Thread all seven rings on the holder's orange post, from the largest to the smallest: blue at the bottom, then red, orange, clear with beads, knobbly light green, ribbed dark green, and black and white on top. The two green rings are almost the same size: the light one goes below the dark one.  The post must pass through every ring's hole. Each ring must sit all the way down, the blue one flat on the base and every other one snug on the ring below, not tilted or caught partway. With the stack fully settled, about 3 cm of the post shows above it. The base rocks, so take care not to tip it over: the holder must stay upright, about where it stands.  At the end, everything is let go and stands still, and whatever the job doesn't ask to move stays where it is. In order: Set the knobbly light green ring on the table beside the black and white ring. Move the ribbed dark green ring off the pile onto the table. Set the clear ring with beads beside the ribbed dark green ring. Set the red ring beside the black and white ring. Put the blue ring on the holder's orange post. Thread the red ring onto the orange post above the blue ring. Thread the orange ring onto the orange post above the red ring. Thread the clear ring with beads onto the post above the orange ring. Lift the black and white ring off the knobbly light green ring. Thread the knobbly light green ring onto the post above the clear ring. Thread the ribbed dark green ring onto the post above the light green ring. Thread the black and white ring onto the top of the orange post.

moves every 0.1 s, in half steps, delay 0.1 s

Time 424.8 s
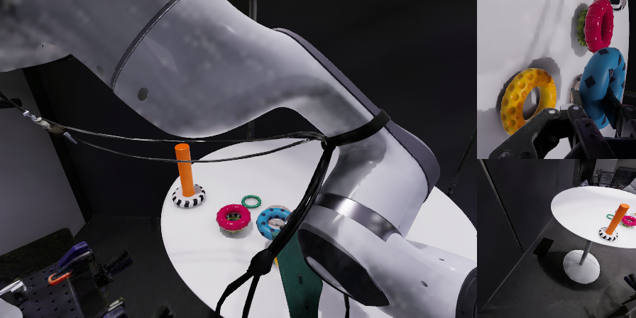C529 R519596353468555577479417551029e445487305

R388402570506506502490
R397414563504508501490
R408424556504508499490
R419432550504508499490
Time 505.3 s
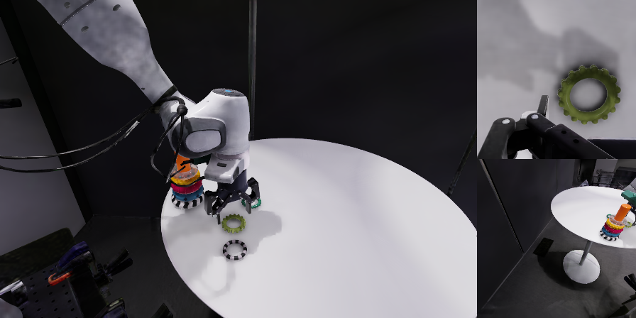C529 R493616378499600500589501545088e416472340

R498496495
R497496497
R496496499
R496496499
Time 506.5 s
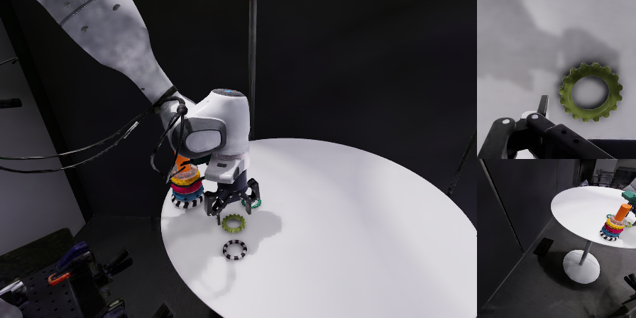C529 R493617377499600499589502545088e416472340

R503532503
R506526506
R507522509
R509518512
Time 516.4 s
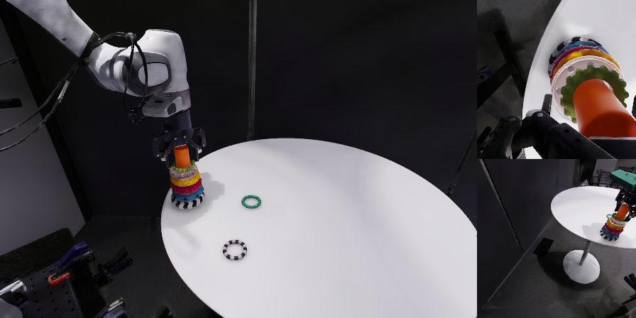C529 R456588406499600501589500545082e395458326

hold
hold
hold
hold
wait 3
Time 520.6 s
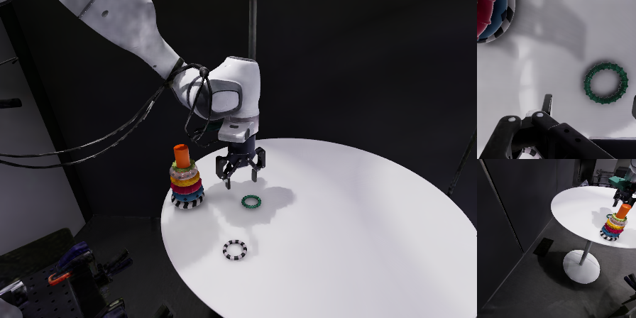C529 R499605399497600499589504545082e417475345

R534542517
R533538516
R529532513
R528528512
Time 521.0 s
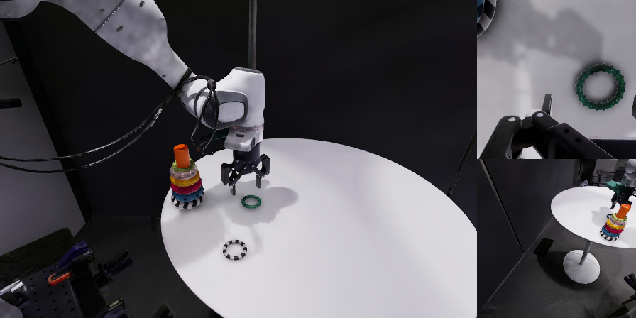C529 R502610400497600499589504545082e420479347

R526524511
R524522511
R524522511
R522520510
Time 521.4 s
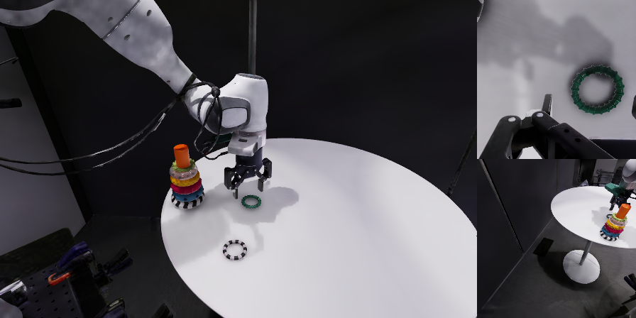C529 R504613401497600499589504545082e421481349

R519516511
R517510510
R516506510
R514504509
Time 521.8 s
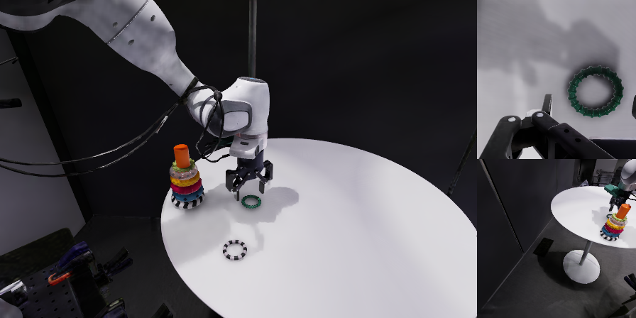C529 R504615401497600499589504545082e422483349

R514504507
R511504506
R507504505
R504502501
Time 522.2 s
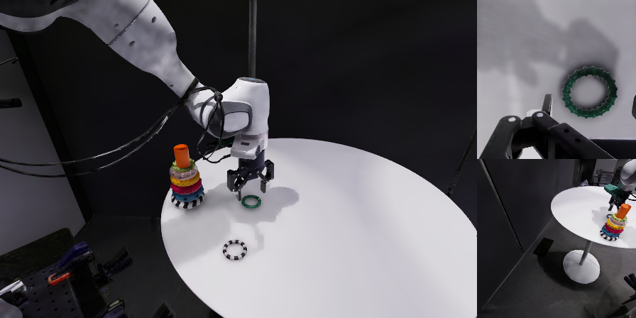C529 R506615402499600500589501545082e423483350

hold
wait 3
R499512497
R499524496
R499530496
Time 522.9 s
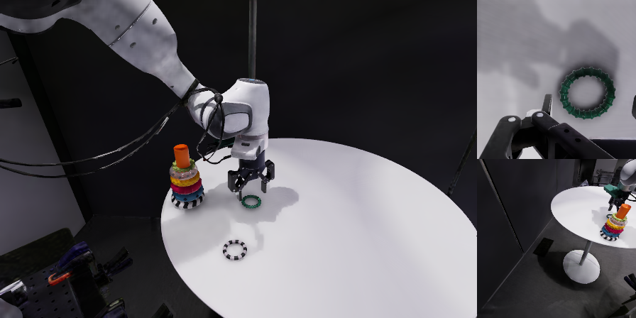C529 R506616402499600500589501546082e423484350

R499532496
R501524498
R500516500
R500508500
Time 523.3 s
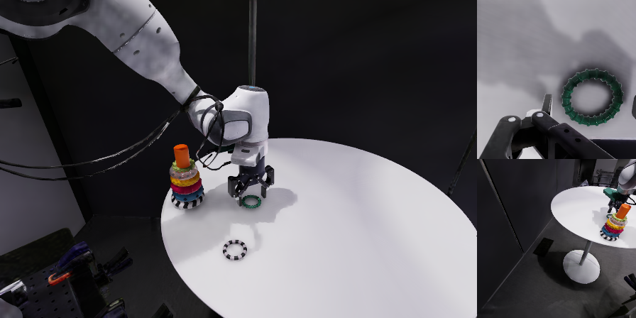C529 R506620401499600500589501545082e424486351

hold
hold
hold
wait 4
R500500500498500499460
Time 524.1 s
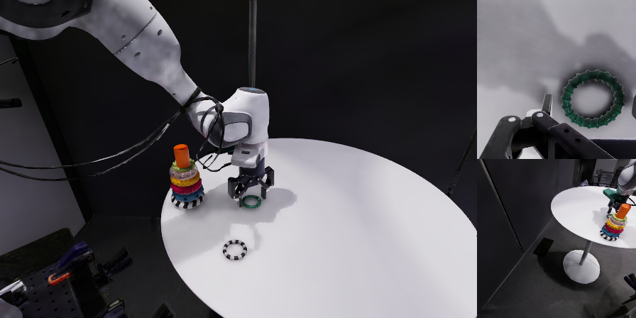C529 R506621401499600500589501546082e424486351

R500500500498500499460
R500500500498500499460
R500500500498500499460
R500502500498500499460
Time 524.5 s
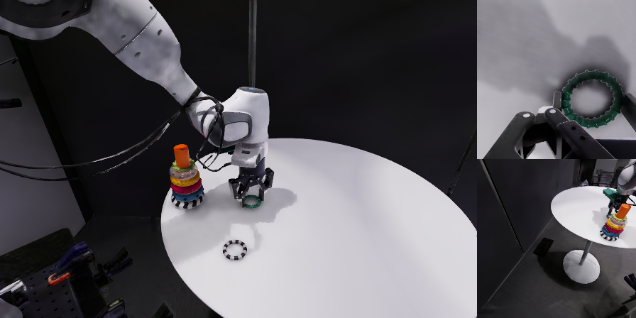C529 R506621401499600500589501546064e424486351

R500502500498500499460
R500500500498500499460
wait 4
R499488497
R499476496
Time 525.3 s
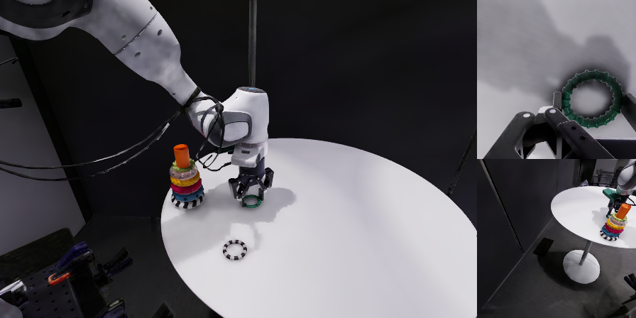C529 R506621402499600500589501546064e424486351

R491436495
R481398493
R457360489
R436338488501504504490
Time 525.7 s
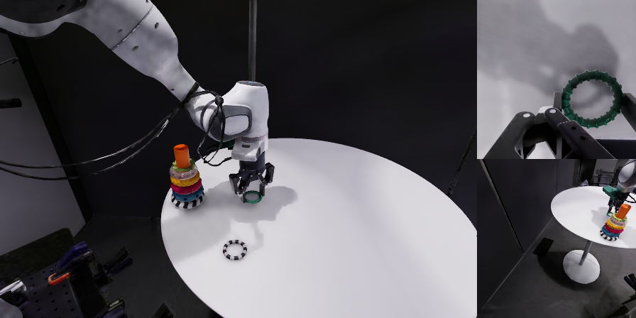C529 R507612403501600499588500547064e421482350

R436374482501504504490
R420380474501504504490
R409384470
R394378471
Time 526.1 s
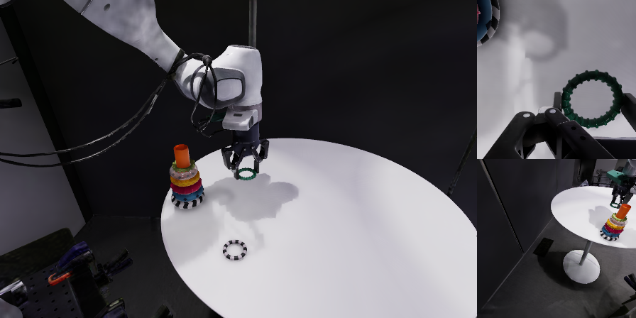C529 R500594404501600499589500546064e413472343

R379368476501502504490
R402402476
R394408475
R386412474
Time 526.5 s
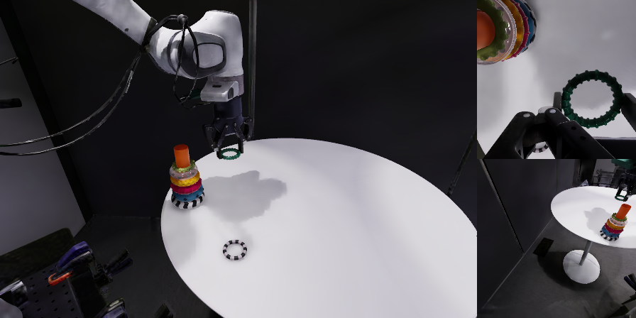C529 R488577405500600500589500546064e404464333

R380426479
R376436484
R382450486503502503490
R404464483
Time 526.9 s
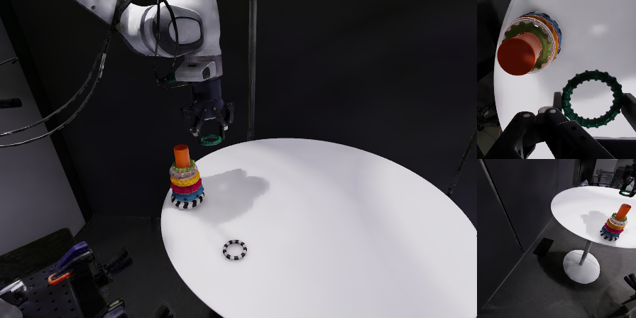C529 R474567406500600500589500546064e397459325

R419486482
R432504482
R440514483
R447516488
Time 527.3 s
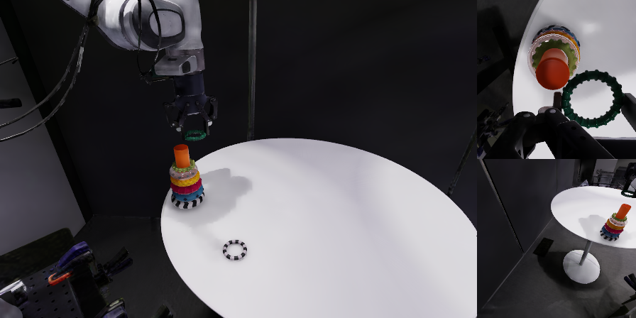C529 R465567406499600500589501545064e394457320

R457512491
R462508493
R467504492
R467504492
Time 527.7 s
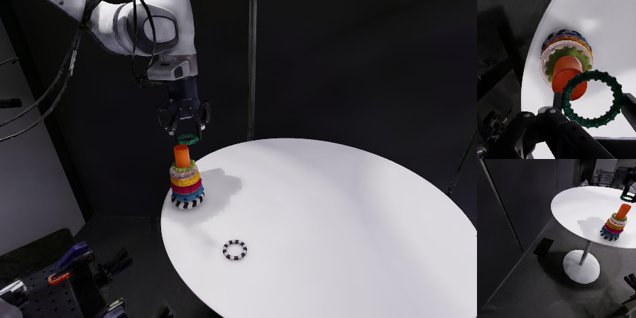C529 R461569406498600499589502545064e393456320

R469504493
R469502491
R474500491
R480498491
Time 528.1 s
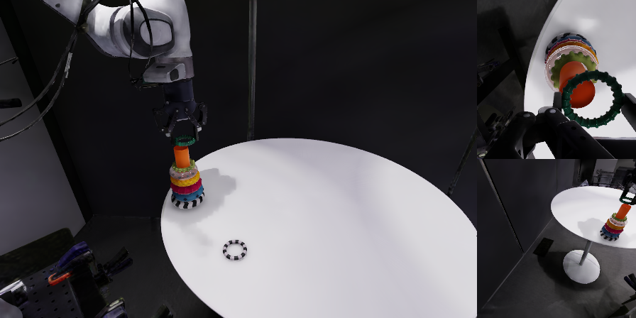C529 R458570407498600499589502545064e393456319

R483496490
R485496488
R485496488
R487496489
R486496491
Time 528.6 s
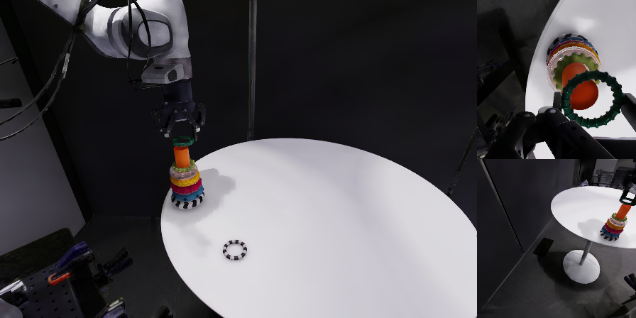C529 R457570406499600499589502545064e392456318

R490496492
R495496496
hold
hold
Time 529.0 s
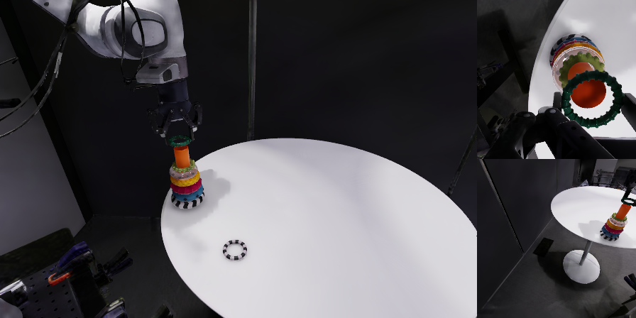C529 R456569405499600501589501545064e391456316

R504504501
R504504501
R504504501
R506502502
R506502502
R506502502
R506502502
R506502502
R503502503
R503500503
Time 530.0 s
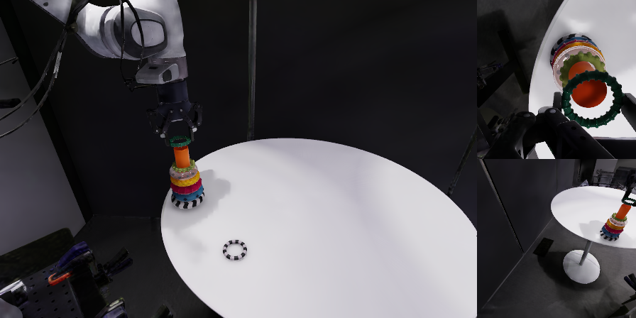C529 R456570405499600501589501545064e391456316

R503498503
R503498503
R501498503
hold
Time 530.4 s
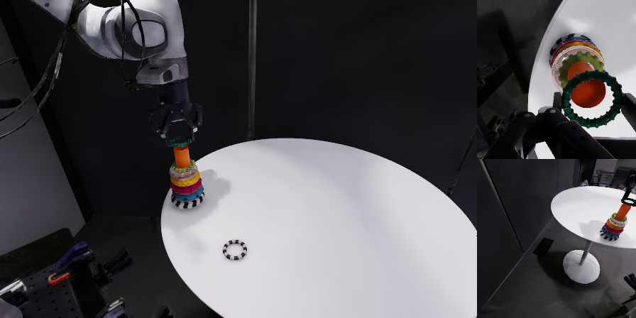C529 R456570405499600501589501545064e391456316

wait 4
R499504497
R497510497
R497516497
R497518497
R498520499
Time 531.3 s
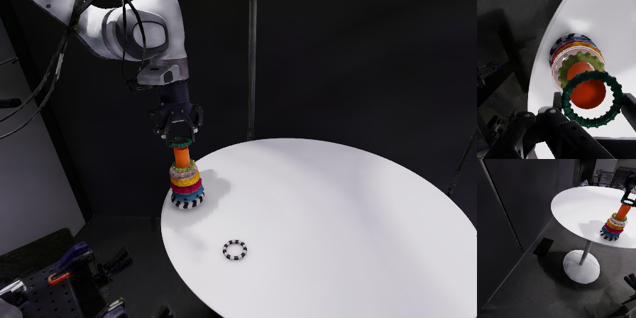C529 R456571405499600500589501545064e392456317

R498520499
R498520499
R496520499
R494524498
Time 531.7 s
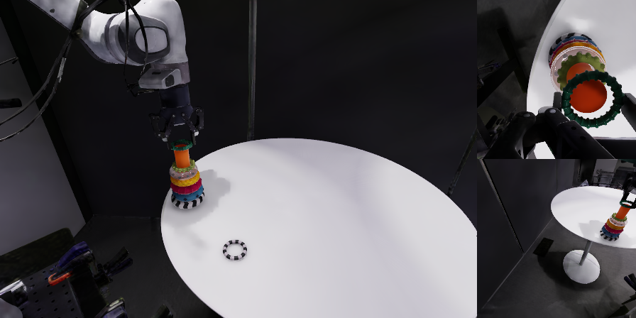C529 R457573405499600499589501545064e392456319

R492530497
R492540497
R492544497
R492542497
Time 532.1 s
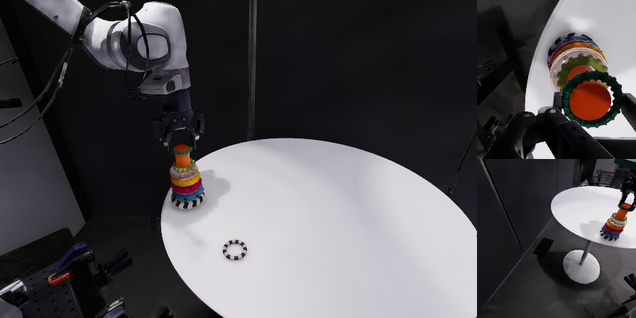C529 R457578405500600499589501545064e393457321

R492536499
R492530499
R492526499505500504490
R492522499505500504490
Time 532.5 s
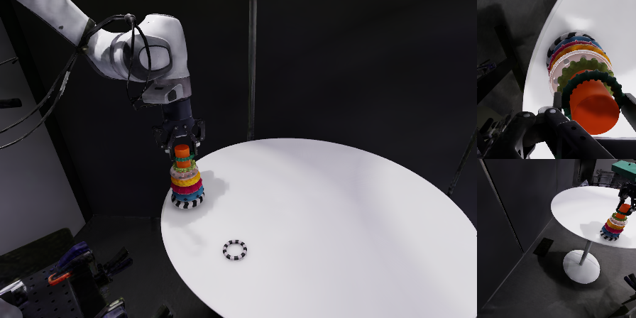C529 R457582405500600498589501545064e394458323

R492520499505500504490
R490522499506498502490
R490516499506498502490
R490512499506498502514
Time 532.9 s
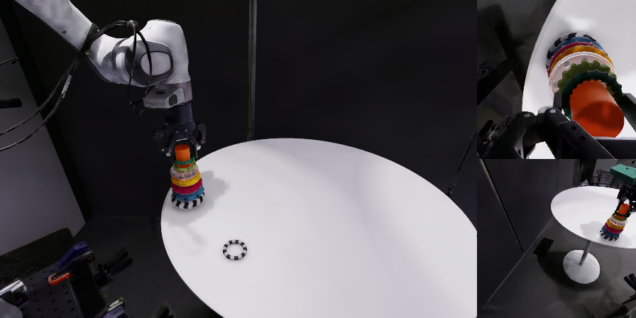C529 R457585405500600498590501545064e395458325

R490506499505498504514
R492504497507498505514
R492504497507498505507
R492504497506498502500
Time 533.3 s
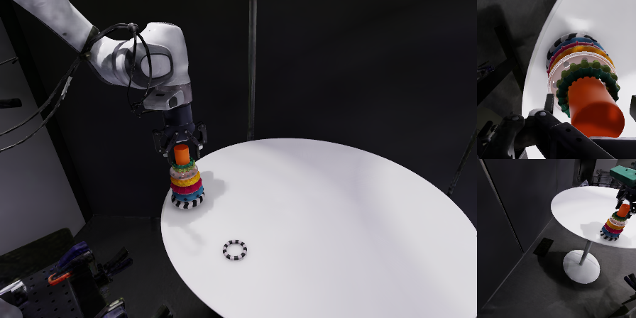C529 R457585406499600499589501545078e395458325

R491502497
R491500497
R492498497
R494494498
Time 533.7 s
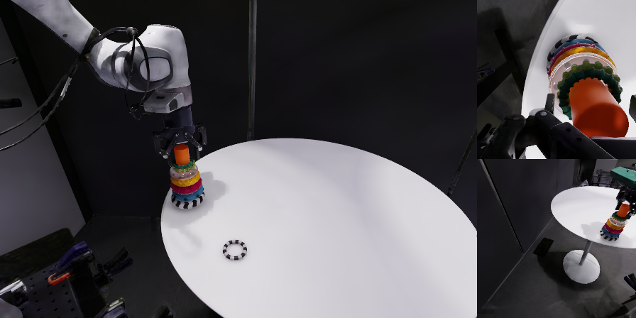C529 R457586405499600500589501545077e395458325

R494494498
R496494499
R496496499
hold
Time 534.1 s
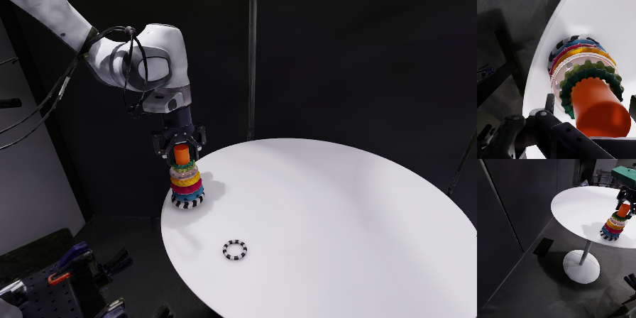C529 R456586405499600501589501545077e394458324

hold
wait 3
R501472503
R502442501
R506400494
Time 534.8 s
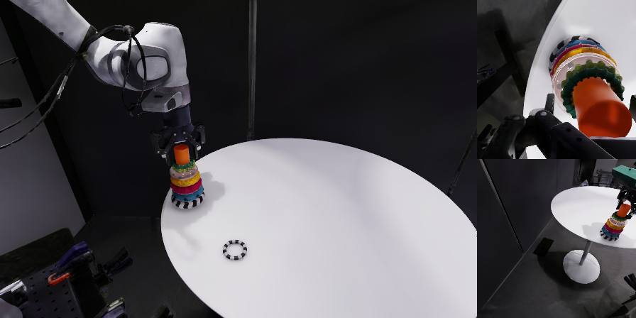C529 R456584405499600502589500546077e393457322

R512366483
R534392459
R553432436
R564474421494502500500
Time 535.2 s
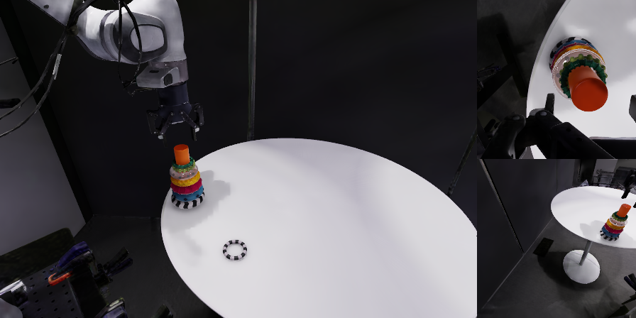C529 R457568403499600504589500546077e391455315

R566518417492502499500
R560544420491500501500
R555560422492500499500
R547550447494498498500
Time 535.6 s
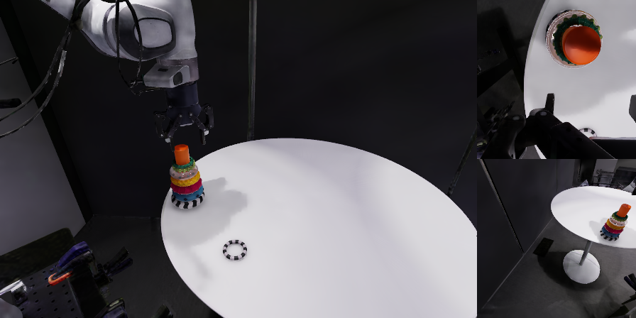C529 R465571392497600502589502545077e392455312

R547554451495498496500
R552558450
R556566444
R549554452
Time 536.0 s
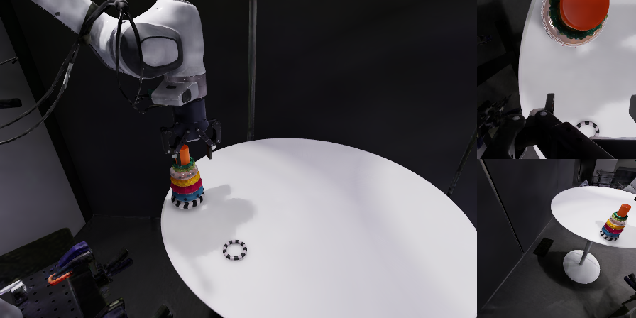C529 R470578385498600502589501545077e394456313

R549556452
R551560452
R553566447
R545556457
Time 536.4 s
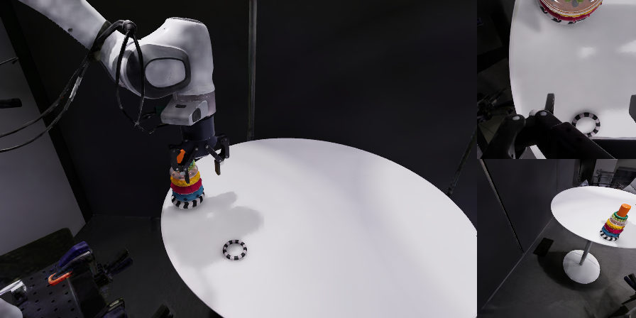C529 R476586378499600501589501546077e397457316

R548558454
R549560452
R556566445
R547554453
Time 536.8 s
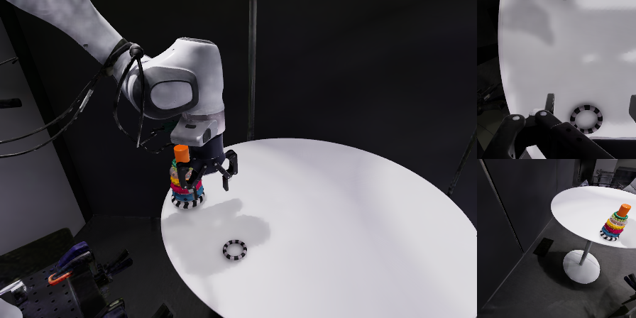C529 R480593373499600501589501546077e400458320

R549556452
R550560450
R553562447
R549554452
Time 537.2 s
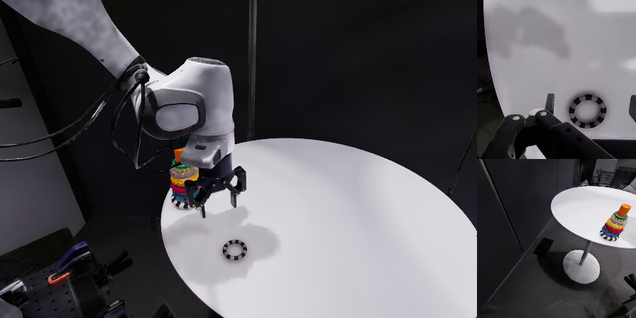C529 R486601365498600501589501545077e405460324

R545552459496500501500
R540546470
R540542478
R538538484
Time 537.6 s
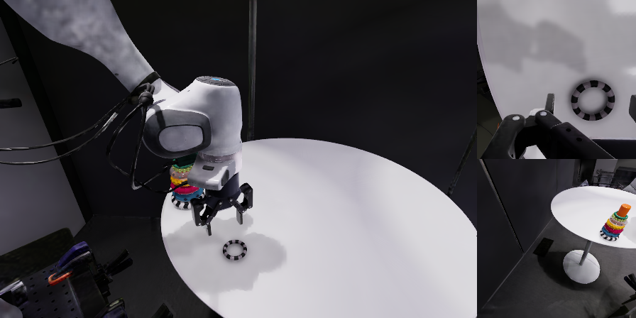C529 R489608359498600501589501545077e409463327

R534536487
R531532490
R530528494
R530526494
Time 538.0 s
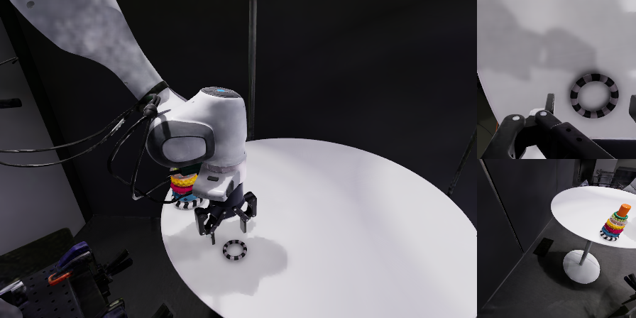C529 R491612356498600500589502545077e412465329

R530524494
R528524493
R525520496
R523516500
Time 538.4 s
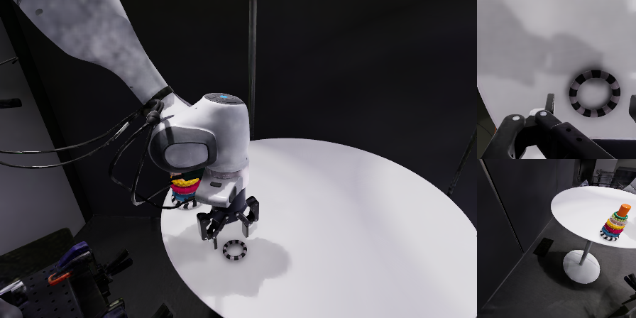C529 R492614355498600500589502545077e414466330

R521512501
R520510503
R521508501
R521508501
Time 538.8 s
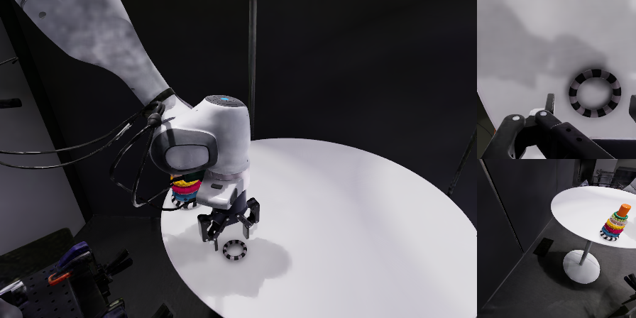C529 R492614355498600500589502545077e414467331

R517508500
R511508500
R504506501
hold
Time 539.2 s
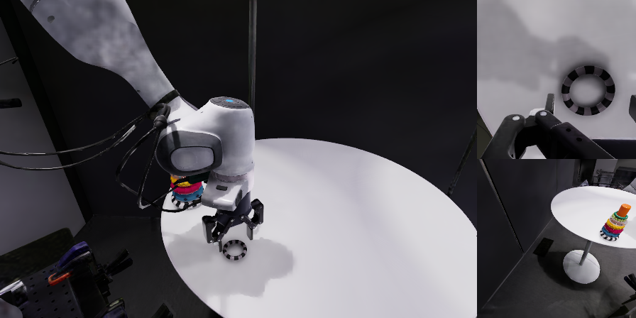C529 R495615355498600499589502545077e416468332

hold
R497496501
R498496499
R498496499
R496496499
R496496499
R496496499
R496496499
R496508499
R496520499
R497526497
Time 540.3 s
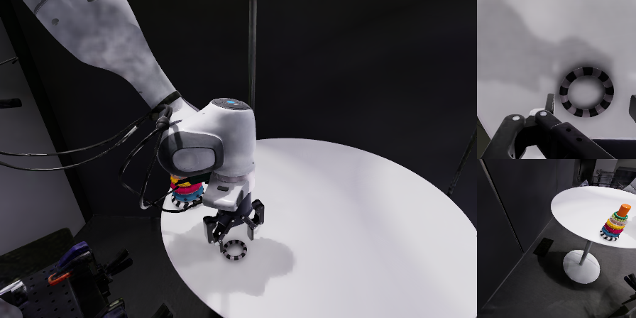C529 R495616355498600500589502545077e417468333

R497532497
R499532497
R503528499
R506522500
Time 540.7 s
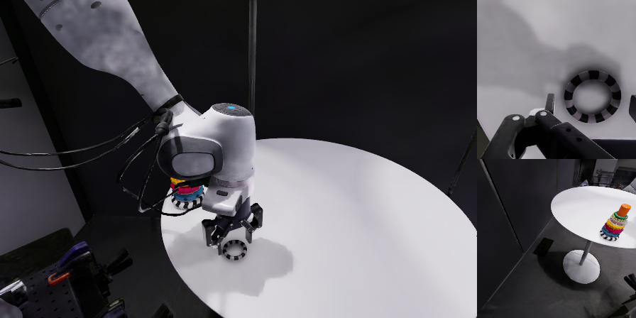C529 R493619355497600500589503545077e417469333

R508516501
R509512499
R509510499
R508510501
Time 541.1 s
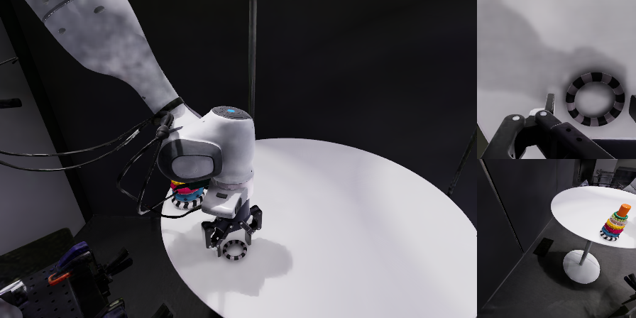C529 R493620355497600500589503545077e418470334

R506510500
R504508501
R504504501
R504502501498500499460
